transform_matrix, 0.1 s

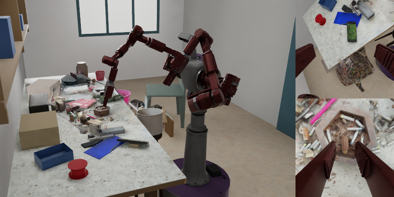R 609 -166 75, 29 -6 -95, -19 -98 0, 28. L 380 376 359, 56 -2 -83, -52 -78 -34, 92. Camera 962 1676 790, -32 -88 -34, -94 34 0
right matrix: 0.936 -0.192 0.294 0.609 -0.183 -0.981 -0.059 -0.166 0.300 0.001 -0.954 0.075; gripper: 0.028
left matrix: 0.639 -0.523 0.565 0.380 -0.621 -0.783 -0.022 0.376 0.453 -0.337 -0.825 0.359; gripper: 0.092

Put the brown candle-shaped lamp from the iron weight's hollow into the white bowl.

right matrix: 0.936 -0.192 0.294 0.610 -0.183 -0.981 -0.059 -0.166 0.300 0.001 -0.954 0.071; gripper: 0.020
left matrix: 0.639 -0.522 0.565 0.381 -0.621 -0.783 -0.022 0.378 0.454 -0.337 -0.825 0.360
